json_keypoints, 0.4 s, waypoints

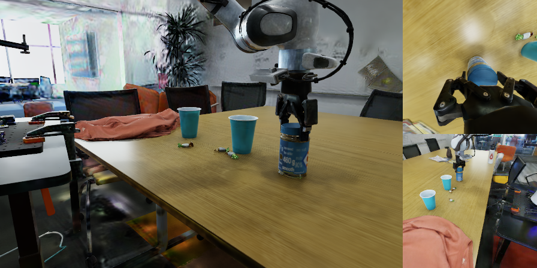R 708 -310 100, 3 -1 -100, 32 95 0, 87. Camera 158 -759 267, 50 83 -23, 86 -51 0
{"arm": {"points": [703.9, -308.2, 220.1, 691.0, -360.4, 100.1, 725.0, -258.7, 100.1]}}

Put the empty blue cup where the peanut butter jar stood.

{"arm": {"points": [701.6, -316.2, 276.2, 681.9, -356.8, 152.8, 726.0, -259.5, 160.2]}}
